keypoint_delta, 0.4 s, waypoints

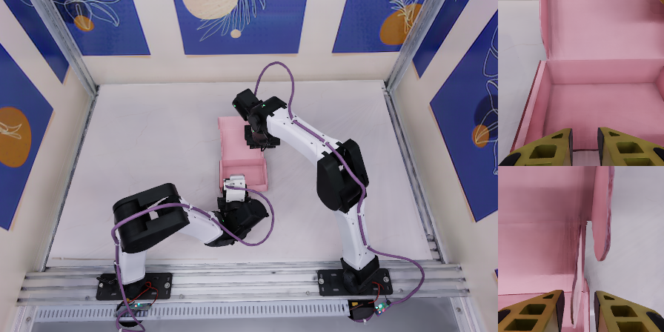R 38 849 587, 5 94 33, 100 -5 1, 23. L -48 905 466, -5 33 94, 100 0 5, 20. Camera 955, 0 86 51, 100 0 0

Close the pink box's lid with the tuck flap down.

R499503501493500499502500500 L499502500504505498495503498
